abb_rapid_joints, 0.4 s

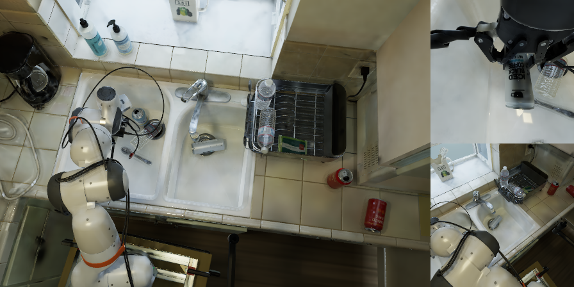R joints 17 35 6 -107 12 144 8, 590 275 -120, -4 21 -98, 5 -98 -21, 58. Camera 175 -305 1289, 29 6 -96, 21 -98 0
MoveAbsJ [16.5,35.2,5.7,-106.6,12.1,143.8,7.9], vmax, fine, tool0;
g_MoveTo 57.8;

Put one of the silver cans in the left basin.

MoveAbsJ [19.8,47.0,4.5,-94.5,10.2,144.4,12.1], vmax, fine, tool0;
g_MoveTo 56.8;
